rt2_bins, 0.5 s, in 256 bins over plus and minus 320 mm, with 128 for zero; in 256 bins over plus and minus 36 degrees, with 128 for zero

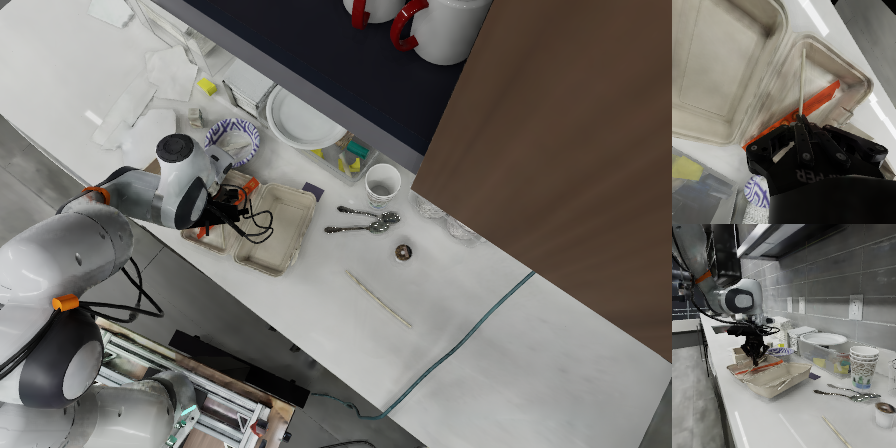R 486 81 45, -1 0 -100, -52 85 1, 5. Camera 270 -346 1125, 26 11 -96, 39 -92 0

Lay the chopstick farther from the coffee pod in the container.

0 128 128 128 128 128 128 255
